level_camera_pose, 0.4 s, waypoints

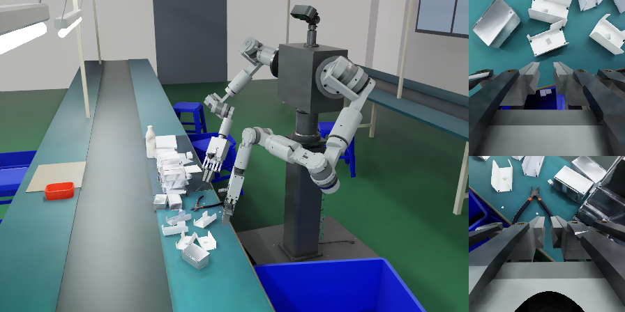R -128 821 1929, -32 82 -47, -82 1 57, 9. L -34 805 1500, -25 97 1, -1 -1 100, 22. Camera 915, 0 34 94, 100 0 0
R468705732468582453418501557009 L491701625475597501499499600022

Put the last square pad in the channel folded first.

L493700622474597500501500600024
